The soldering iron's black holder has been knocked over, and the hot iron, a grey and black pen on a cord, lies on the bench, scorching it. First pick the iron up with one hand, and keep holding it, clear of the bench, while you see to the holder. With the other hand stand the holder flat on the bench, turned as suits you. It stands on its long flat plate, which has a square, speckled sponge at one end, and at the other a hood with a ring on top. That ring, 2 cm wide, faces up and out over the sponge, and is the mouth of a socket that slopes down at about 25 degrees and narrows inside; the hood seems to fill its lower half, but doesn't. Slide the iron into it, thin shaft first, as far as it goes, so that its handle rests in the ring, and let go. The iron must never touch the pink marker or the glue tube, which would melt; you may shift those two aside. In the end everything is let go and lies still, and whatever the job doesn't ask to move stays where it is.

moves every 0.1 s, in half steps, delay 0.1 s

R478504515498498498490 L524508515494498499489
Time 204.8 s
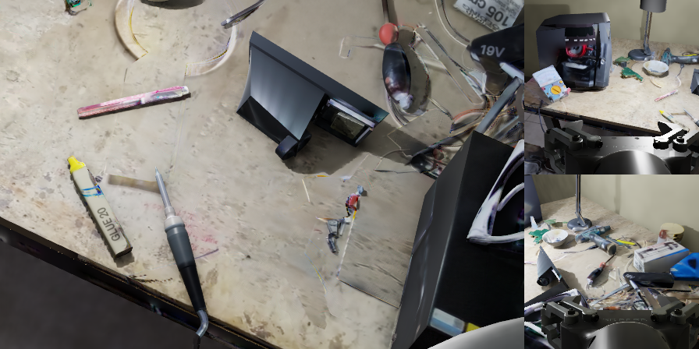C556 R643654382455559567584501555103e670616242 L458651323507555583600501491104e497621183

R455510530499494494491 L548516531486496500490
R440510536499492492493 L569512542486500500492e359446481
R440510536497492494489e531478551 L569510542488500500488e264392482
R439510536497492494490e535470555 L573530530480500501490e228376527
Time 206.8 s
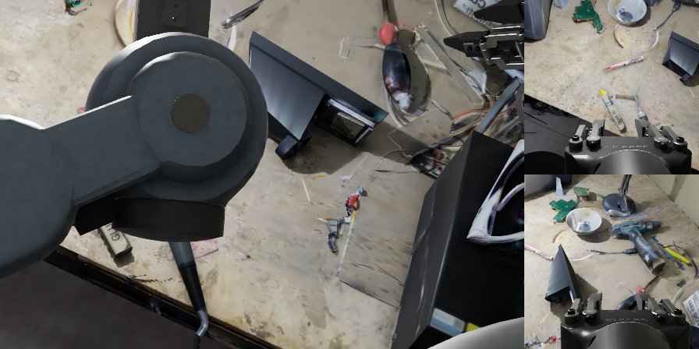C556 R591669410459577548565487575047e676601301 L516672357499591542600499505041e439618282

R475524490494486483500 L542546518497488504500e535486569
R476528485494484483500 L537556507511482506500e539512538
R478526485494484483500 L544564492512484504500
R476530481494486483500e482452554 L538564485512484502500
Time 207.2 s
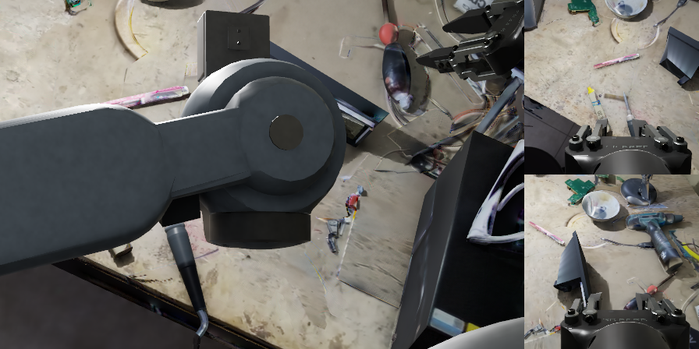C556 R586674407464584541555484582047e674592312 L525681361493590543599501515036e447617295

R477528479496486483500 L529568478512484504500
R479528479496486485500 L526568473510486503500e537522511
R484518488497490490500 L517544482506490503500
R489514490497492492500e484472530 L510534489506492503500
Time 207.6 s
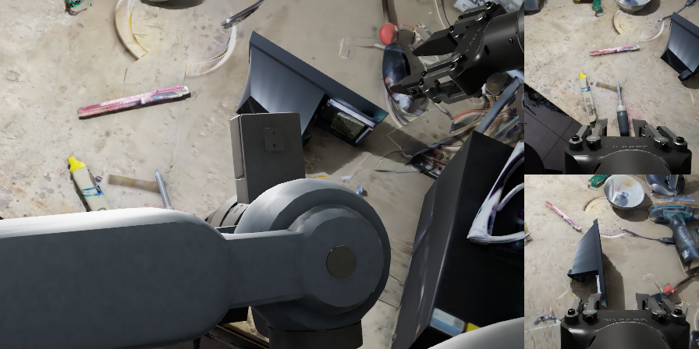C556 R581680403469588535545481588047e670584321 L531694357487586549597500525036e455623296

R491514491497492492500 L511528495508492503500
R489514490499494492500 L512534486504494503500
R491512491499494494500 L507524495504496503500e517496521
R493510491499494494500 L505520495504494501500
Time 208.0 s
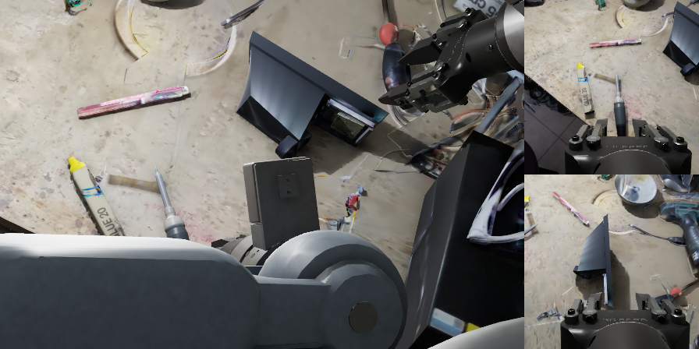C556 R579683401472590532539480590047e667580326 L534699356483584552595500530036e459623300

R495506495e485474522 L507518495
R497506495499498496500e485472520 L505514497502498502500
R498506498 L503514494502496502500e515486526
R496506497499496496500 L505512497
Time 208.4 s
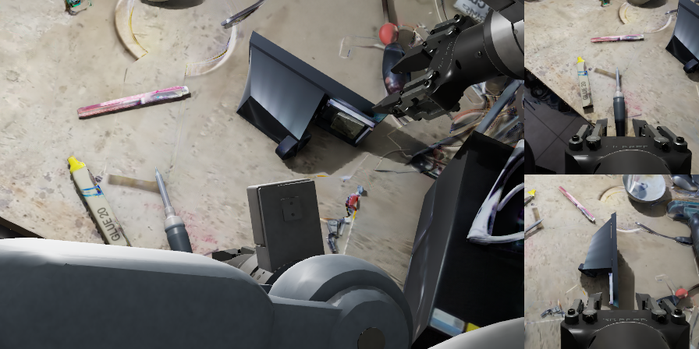C556 R577684400474591531537480591047e664576330 L535702355482583553594500533036e461623302

R499508496e485476518 L504510499504498501500
R499504496e485470518 L502510498
L503508494e508492513
L500504498e506490515
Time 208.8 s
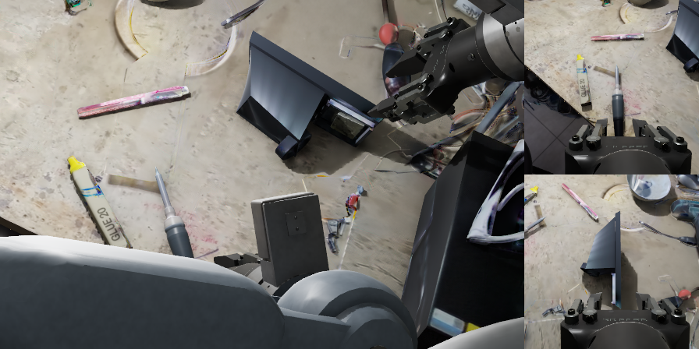C556 R577685399475592530535480592047e662573332 L535704354480582554594500535036e463622305

hold
hold
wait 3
L499504504
L497506506
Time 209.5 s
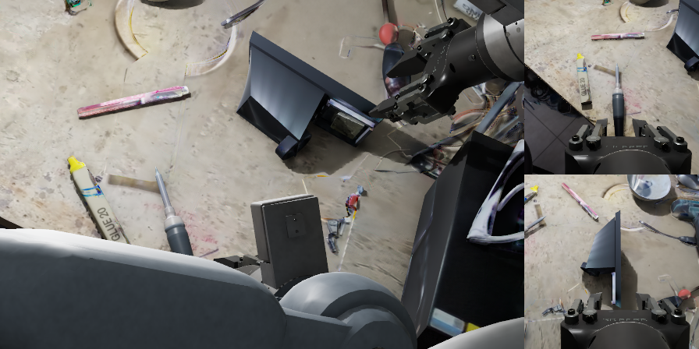C556 R577685399475592530535480592047e662573332 L536704354481582554594500534036e464620307

L497508508500498502500
L497510510e508492513
L497508506e506488515
L495504509
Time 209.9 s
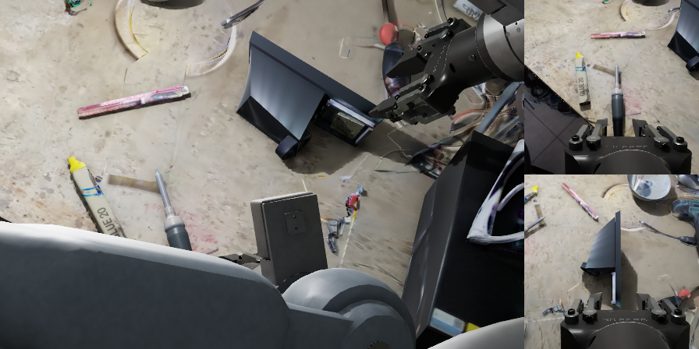C556 R577685399475592530535480592047e662573332 L535706356480582554594500535036e464620308

L497506508
L497510510
L497510510500498500500
L497506506e506488515
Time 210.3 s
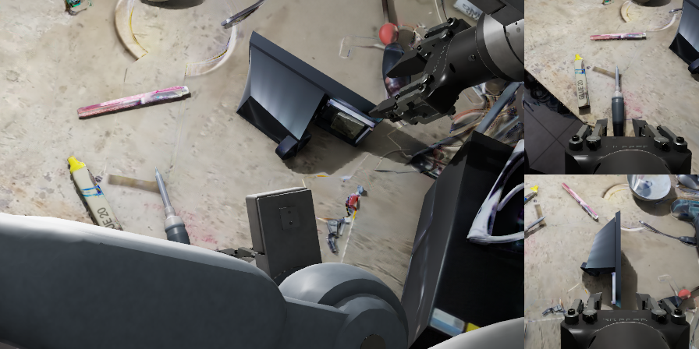C556 R577685399475592530535480592047e662573332 L535707358479582554594500535036e465619309

L500508500e506486515
L499508504
L498514502
L498514502
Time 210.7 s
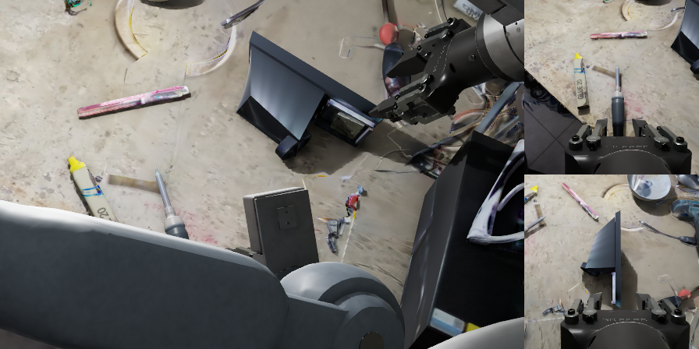C556 R577685399475592530535480592047e662573332 L534709358479582554593500536036e466618310

L498510498
L500508498
L500510498
L501512496e505496507
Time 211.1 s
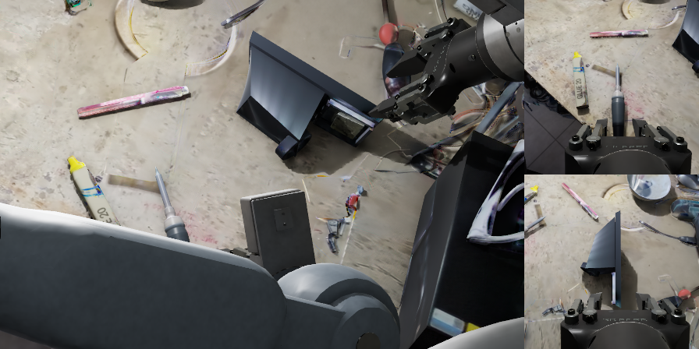C556 R577685399475592530535480592047e662573332 L534711359479582554593500536036e466618310

L499512496e505494507
L500508502
L498508502
L500500500
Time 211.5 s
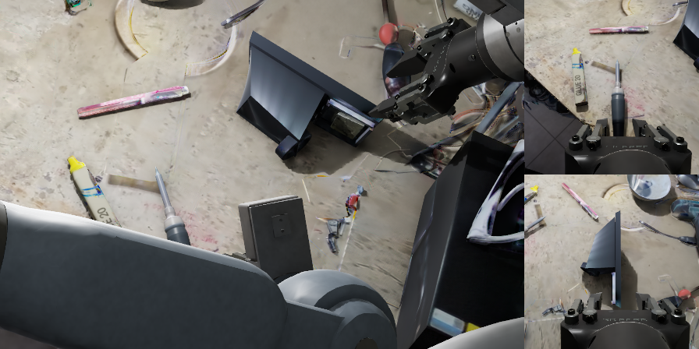C556 R577685399475592530535480592047e662573332 L535712359479582554593500536036e467618311

L500500500
hold
hold
L500500500500500500464
L500500500500500500464
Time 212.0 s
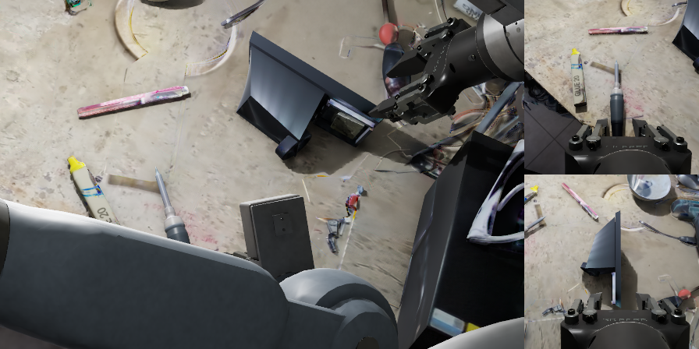C556 R577685399475592530535480592047e662573332 L535712359479582554593500536031e467617311

L498486500500500500476
L498472500500500500484
L498440500500516498484
L498414500500532498484
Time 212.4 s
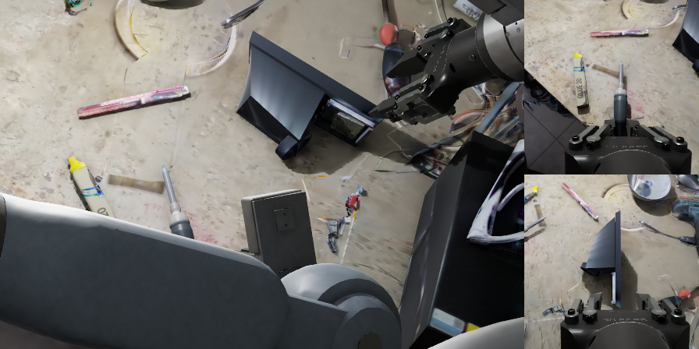C556 R577685399475592530535480592047e662573332 L534709359480582554594500534017e465615312

L492402499502540498490
L493402495502540498490
L485404492500540498490
L485402492500540498490
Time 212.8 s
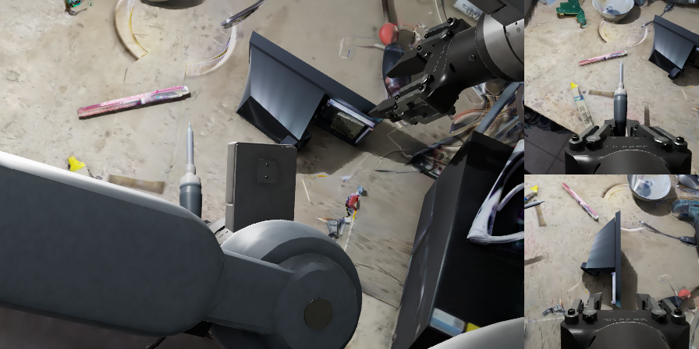C556 R577685399475592530535480592047e662573332 L531691359495582557600500508017e451602311

L491440495500522498490
L503476496500506498490
L505498497
L504498499
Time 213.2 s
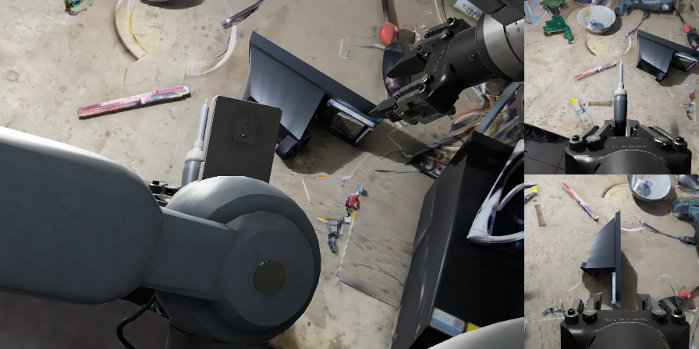C556 R577685399475592530535480592047e662573332 L529682358503582557600500495017e442592309

hold
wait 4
R486522510
R473544520
R482536514
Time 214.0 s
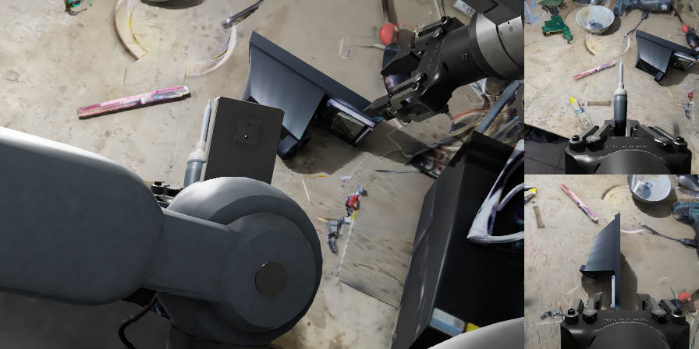C556 R574687400474592530535480592047e660573334 L530681358503582557600499495017e442592309

R494530513498500498494e470492524
R492532515500500498494e464490527
R496522514
R501522510500502500492
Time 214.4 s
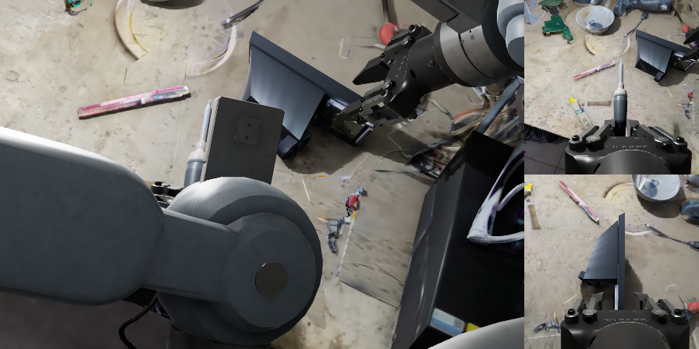C556 R571694402475592529534480592042e653574339 L530681358503582557600499495017e442592309

R499524510500502500493
R499522504498500500495e475490517
R500510502500500500464e482484514
R507500509502500498465
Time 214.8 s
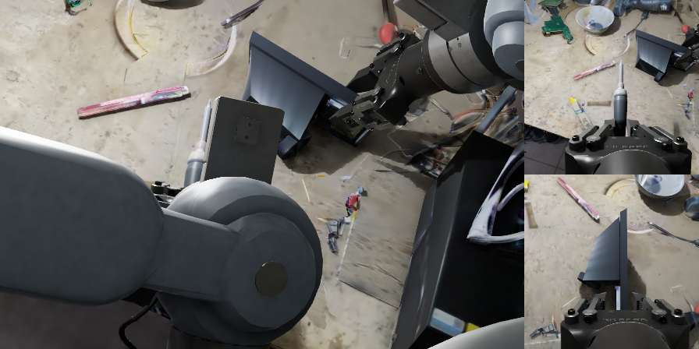C556 R570698403474592529534481592030e650575341 L530681358503582557600499495017e442592309

R504500503500500500476
R502502500500500500492
R502502500500500500492
R502502498500500500492
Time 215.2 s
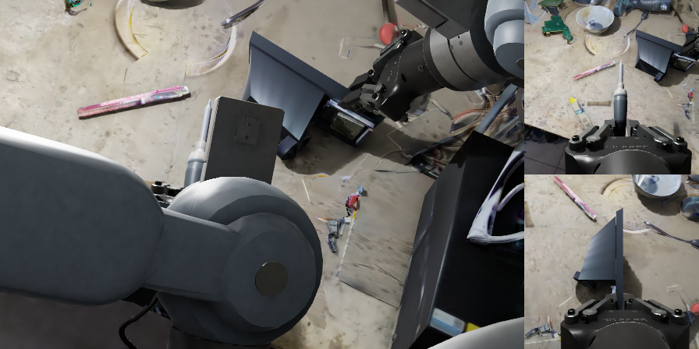C556 R571698404475592529534480592009e650573342 L530681358503582557600499495017e442592309

R502494500
R502486500
R500474500
R495466503e497464506
R494474503e493470507
R497486506
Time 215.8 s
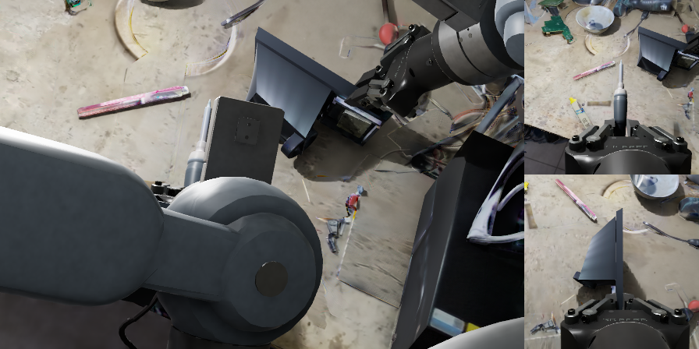C556 R571694403475592529535481592009e650570341 L530681358503582557600499495017e442592309

R497496504
R497496504
R495496503
R495496503
R497496504
R497496504
R497496504
R498498502
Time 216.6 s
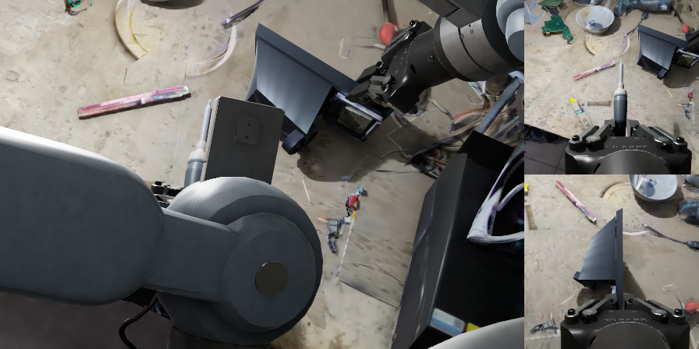C556 R571693404475592529534480592009e650569342 L530681358503582557600499495017e442592309

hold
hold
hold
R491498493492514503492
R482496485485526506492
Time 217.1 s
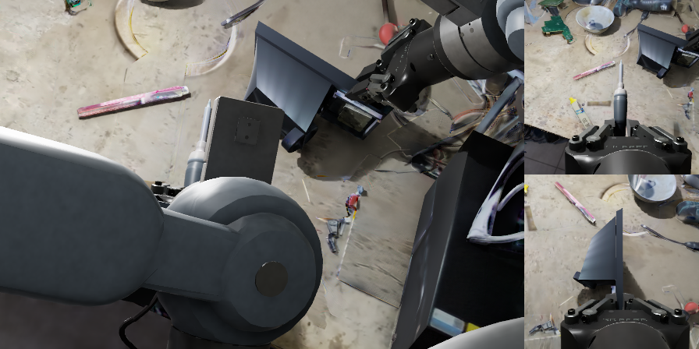C556 R571693404475592529536481591009e650569342 L530681358503582557600499495017e442592309

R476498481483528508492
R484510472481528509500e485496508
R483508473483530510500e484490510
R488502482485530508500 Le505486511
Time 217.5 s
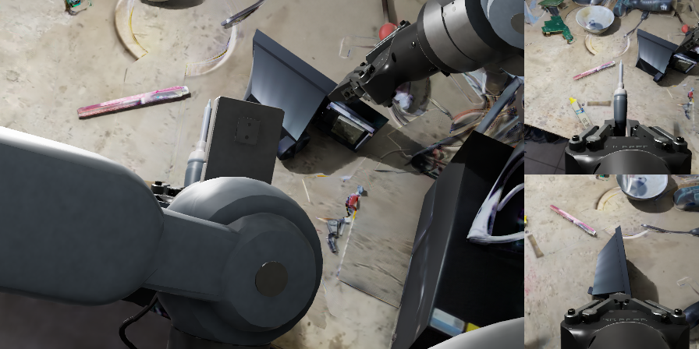C556 R565692400473593523556495583000e648570343 L530681358503582557600499495017e442592309

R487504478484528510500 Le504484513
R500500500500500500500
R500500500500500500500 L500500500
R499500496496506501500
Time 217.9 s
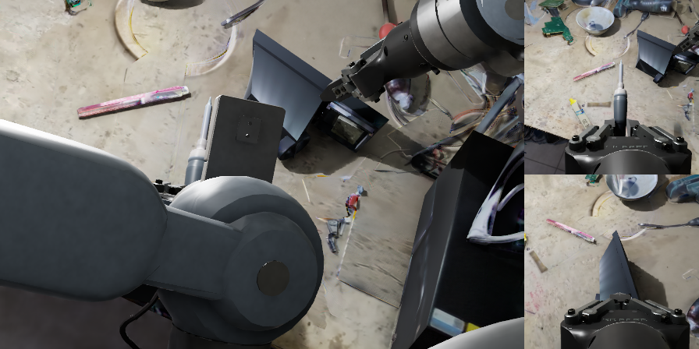C556 R563691399472593522565502576000e648570343 L530681358503582558600499495017e442590310

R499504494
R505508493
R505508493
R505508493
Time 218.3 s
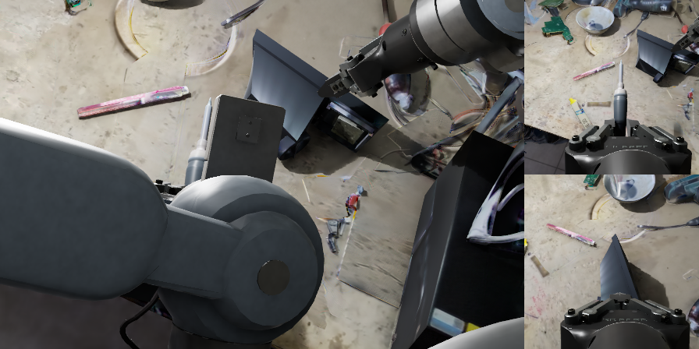C556 R562690400471593522566503575000e648570343 L530681358503582557600499495017e442590310

R505508493
R505506495
R503504496
R502502498
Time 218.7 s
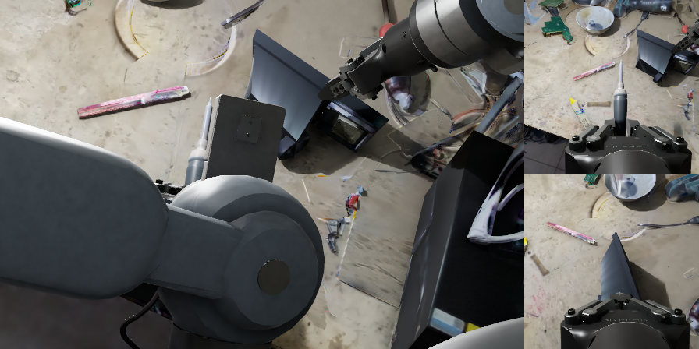C556 R563691399472594521566503575000e648570343 L530681358503582557600499495017e442590310

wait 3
R514496500507488495540
R528490502516476488540
R532484500518472486538
R529482498516472488518e498444502
R526494502514474490508e487448506
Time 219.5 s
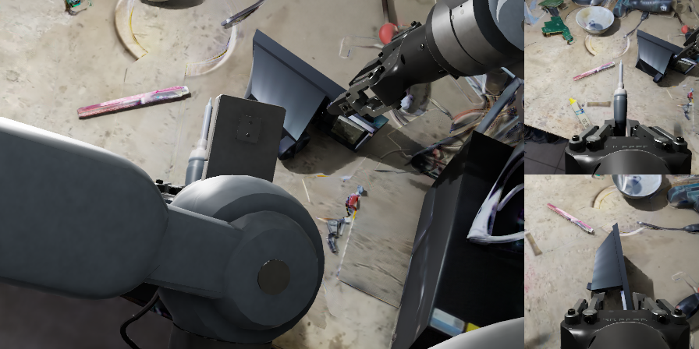C556 R569689399476593526553490584041e650566342 L530681358503582557600499495017e442590310

R525502508516476488500
R511528508509488493500
R499544508
R497536510e472508516
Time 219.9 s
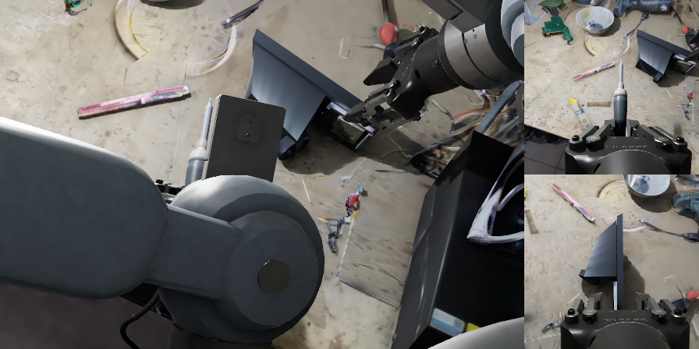C556 R572692400477592531542481589046e647561344 L530681358503582557600499495017e442590310

R498528512500500500488e472504514
R494524515500498500488
R494524513500500500491
R499516504500500500463
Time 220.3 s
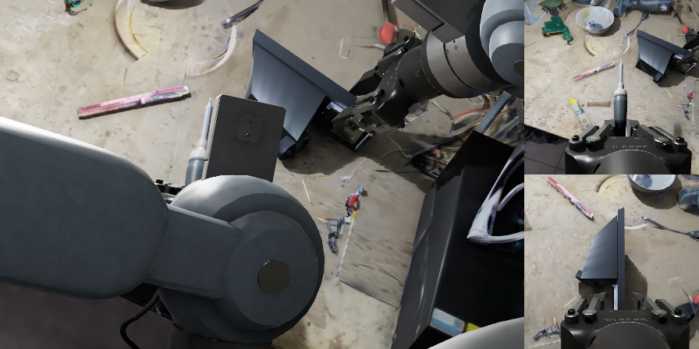C556 R571698402477593530541481589036e642564346 L530681358503582557600499495017e442590310

R500504502500500500465
R499500504500500500476
R498500502500500500492
R498498500500500500492
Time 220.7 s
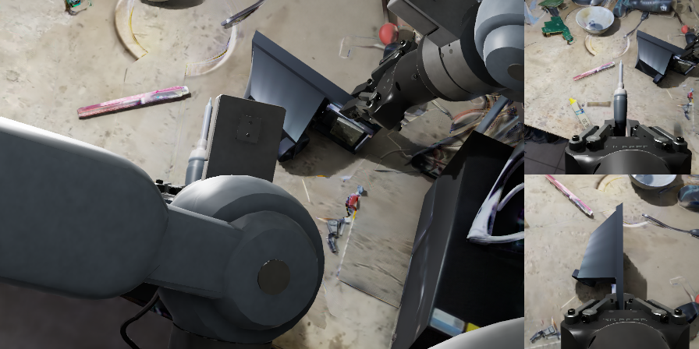C556 R571700403478593530541481589009e641565347 L530681358503582557600499495017e442590310

R498498500500500500492
R498492500
R498486500
R498474502
R497464506
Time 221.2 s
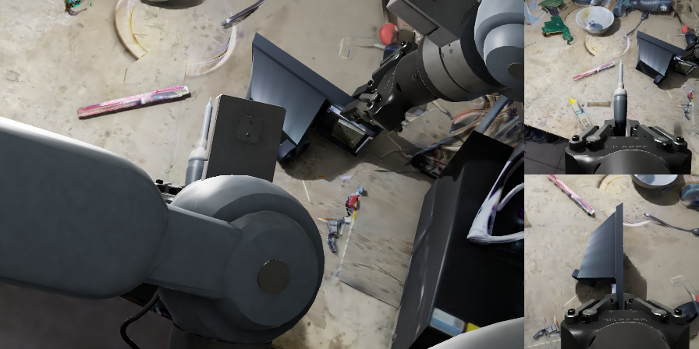C556 R571699402478593529541481589009e641564347 L530681358503582557600499495017e442590310

R495472505e498474500
R494486503e494482503
R495496503
R497496504
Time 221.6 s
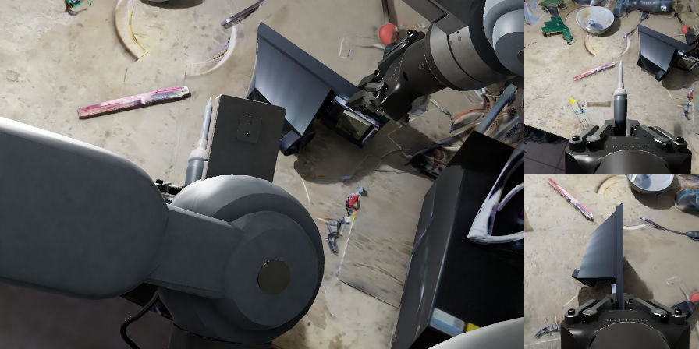C556 R571695402478593529541481589009e642561346 L530681358503582557600499495017e442590310

R495494503
R495494503
R497496504
R497496504
hold
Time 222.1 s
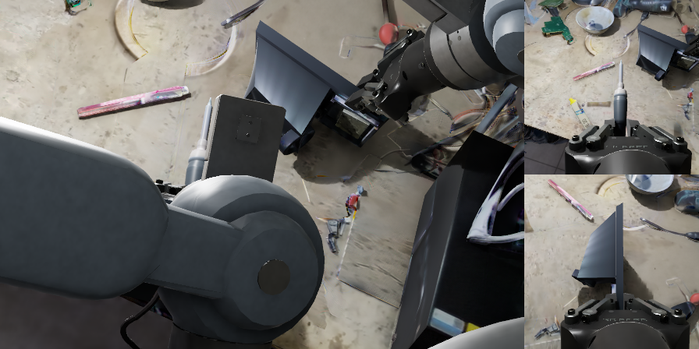C556 R571695402478593530541481589009e642561346 L530681358503582557600499495017e442590310

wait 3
R489498492493514505492
R480498483485526508492
R475498478482530512492
R477500479482530512492
R478500481484530512492e496504501
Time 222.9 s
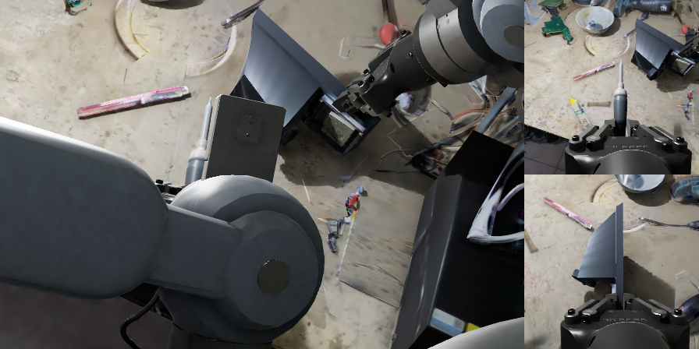C556 R567694399477594524558493582009e642562346 L530681358503582557600499495017e442590310

R478502481484530514492e496502501 Le505486509
R480502481486530514492 Le505484511
R480502483488530514492
R479504479488530516492
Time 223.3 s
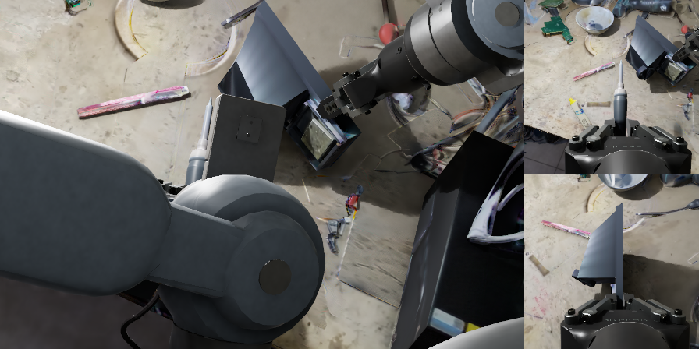C556 R563694396472594520574508566009e643564346 L530681358503582557600499495017e443588311

R477504477485530518492
R479504477487530518492
R477504479489530519492
R477506477489530519492 Le505484511
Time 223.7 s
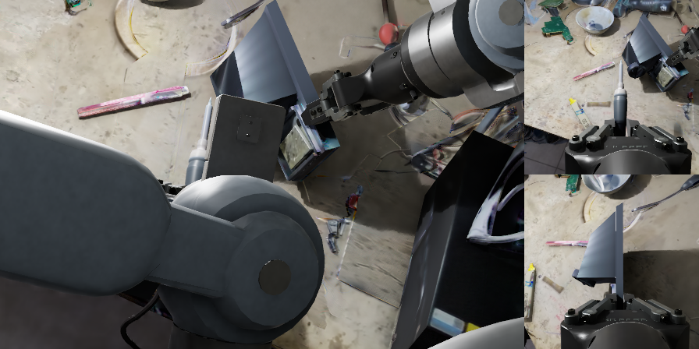C556 R558694393464591519585523547009e646568344 L530681358503582557600499495017e443588312

R477506477491530519492 Le507484511
R477506479493530521492
R475508474493530521492
R475512474493528521492
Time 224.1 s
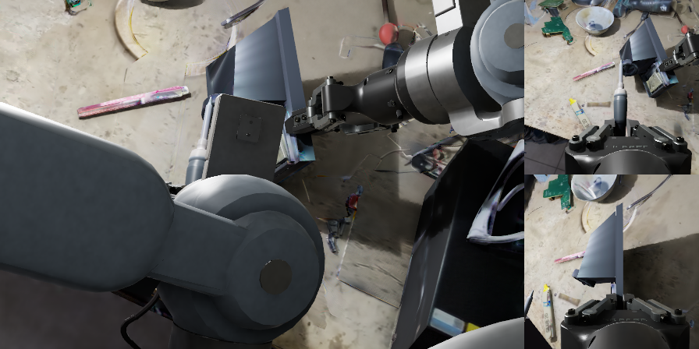C556 R554695390456587524589538525009e651573341 L530681358503582557600499495017e444586313

R475512476495528522492
R475516476497530522492
R473518476497530524492 Le507486511
R469520474497528524492e511558475 Le507484511
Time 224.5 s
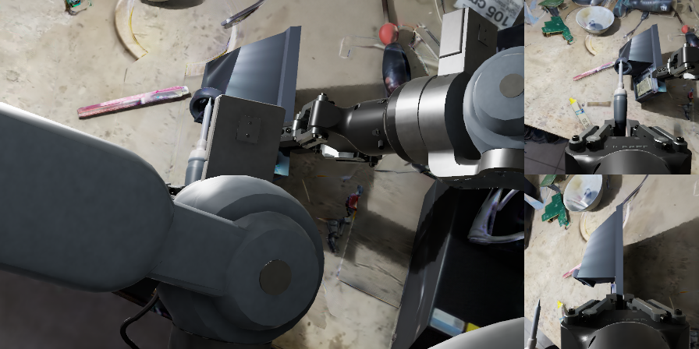C556 R549697387450580533585552505009e653581338 L530681358503582557600499495017e444586313

R473520476499530522492e508562475
R471520476501530522492
R469520474501528522492
R465522475503528523492
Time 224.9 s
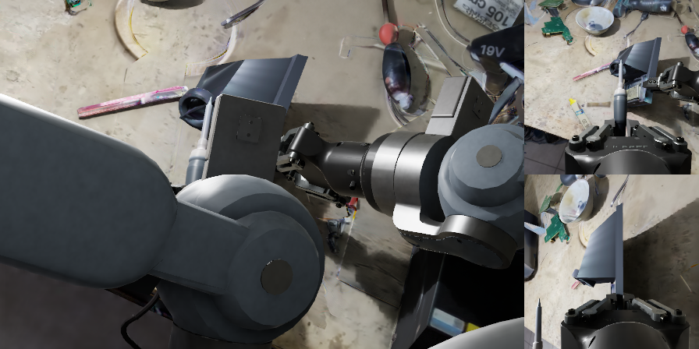C556 R544700384447571545575565487009e654592333 L530681358503582558600499495017e444584314

R465522477505530521492
R485518478501516510514 Le507486509
R504512482498502502513e511522477 Le507486509
R519508493497500494521e517508482
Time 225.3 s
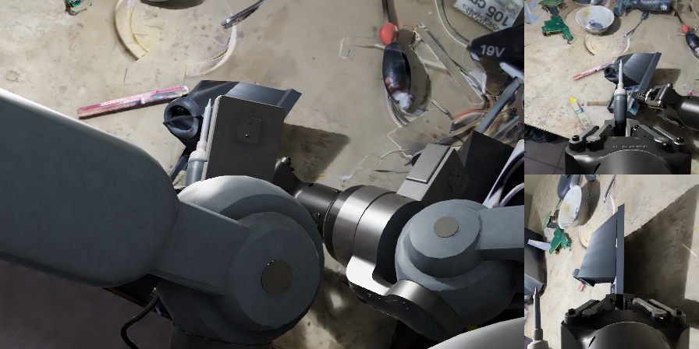C556 R540703380447564555565573478014e652602330 L530681358503582557600499495017e445583315

R520516487495502491513
R512512486497500492515
R514514488497498492509
R514516488495498491508
